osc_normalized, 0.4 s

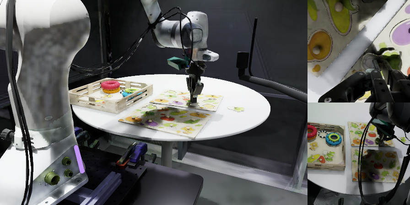R 635 -159 34, -1 0 -100, 79 61 -1, 12. Camera -346 -408 371, 86 38 -33, 40 -92 0

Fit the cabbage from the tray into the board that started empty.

[-0.001, 0.001, -0.008, -0.001, 0.002, 0.004, 1.00]
